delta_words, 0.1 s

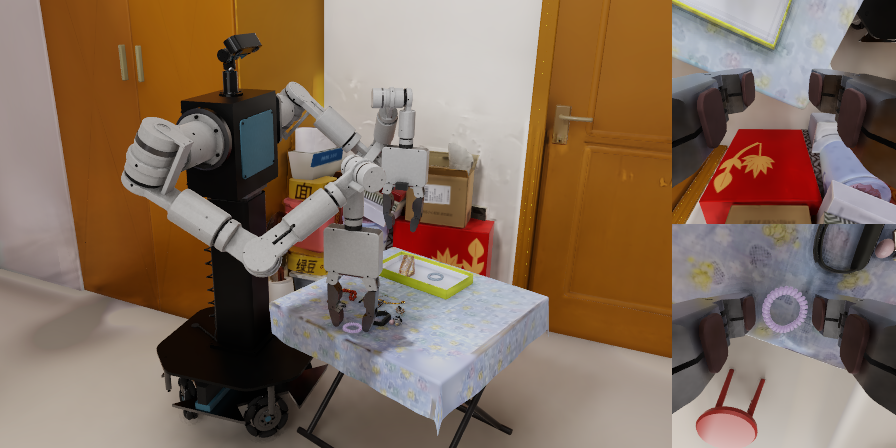R 46 857 1544, 1 100 0, 92 -1 -38, 74. L 231 762 2062, 0 100 0, -93 0 36, 71. Camera 873, 0 34 94, 100 0 0

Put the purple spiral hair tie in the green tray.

R left 1 down 2 near 1 tipaway 0 close 2 L right 1 up 1 near 3 tipaway 0 close 1
